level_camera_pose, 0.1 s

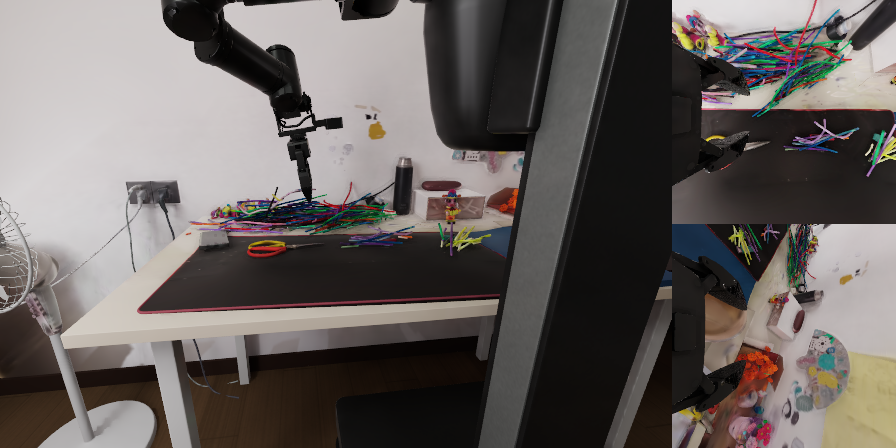R 710 53 883, -38 59 71, 86 -4 50, 92. L -77 168 846, 17 98 9, 6 8 -100, 69. Camera 291, 0 29 96, 100 0 0
R677513471462559571586496550092 L481542462517598509506508400069

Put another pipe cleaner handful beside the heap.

L494545451520598508506507400070
